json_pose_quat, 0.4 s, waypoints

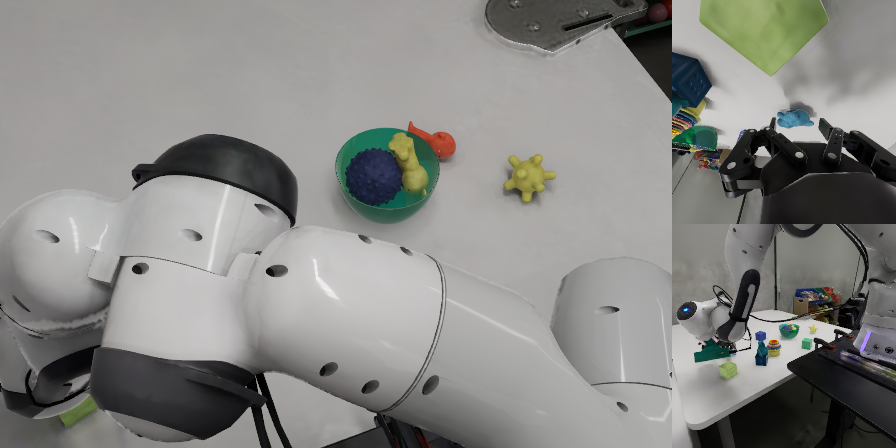R 548 396 53, 49 -40 -78, 53 84 -10, 77. Camera -180 300 1135, 53 -21 -82, -37 -93 0
{"arm": {"position": [0.548, 0.396, 0.053], "rotation": [0.305, 0.246, 0.910, -0.138], "gripper": 0.077}}

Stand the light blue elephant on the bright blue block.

{"arm": {"position": [0.549, 0.398, 0.051], "rotation": [0.309, 0.245, 0.909, -0.138]}}
